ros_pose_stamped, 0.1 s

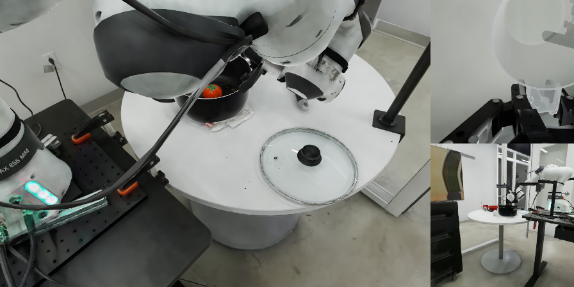R 508 -2 296, -26 91 33, -95 -30 8, 26. Camera 59 -467 582, 45 47 -76, 69 -72 -4
pose: {position: {x: 0.5079, y: -0.0019, z: 0.2964}, orientation: {x: -0.448, y: 0.367, z: 0.672, w: 0.461}}
gripper: {position: 0.0258}

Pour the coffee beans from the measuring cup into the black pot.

pose: {position: {x: 0.4817, y: -0.0093, z: 0.2848}, orientation: {x: -0.515, y: 0.455, z: 0.576, w: 0.444}}
gripper: {position: 0.0002}
